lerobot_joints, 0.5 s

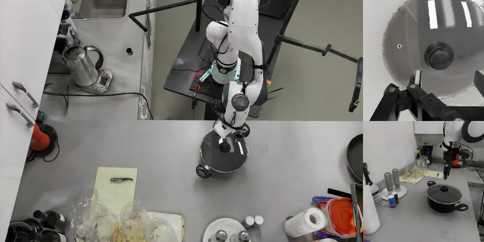R joints 6 -1 11 -137 -2 137 4, 472 145 228, 0 0 -100, -25 97 0, 72. Camera 1078 138 1518, -43 -16 -89, -35 94 0
{"j1.pos": 5.9, "j2.pos": -0.8, "j3.pos": 11.0, "j4.pos": -137.1, "j5.pos": -1.9, "j6.pos": 137.3, "j7.pos": 3.8, "grip.pos": 82}

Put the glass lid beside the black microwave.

{"j1.pos": 5.8, "j2.pos": 5.1, "j3.pos": 10.7, "j4.pos": -138.6, "j5.pos": -4.1, "j6.pos": 144.5, "j7.pos": 5.3, "grip.pos": 82}
